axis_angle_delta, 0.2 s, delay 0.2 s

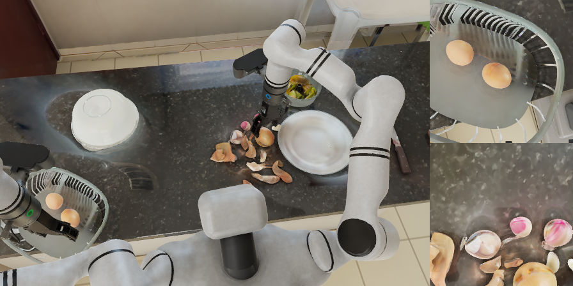R 381 -147 78, 0 0 -100, 45 -89 0, 62. L 119 376 155, 0 0 -100, -27 -96 0, 62. Camera -137 69 883, 52 -7 -85, -13 -99 0

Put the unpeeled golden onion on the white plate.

right position: -0.1 -0.1 -4.0; rotation: -0.12 0.98 -0.16 0.4
left position: 0.0 0.0 0.0
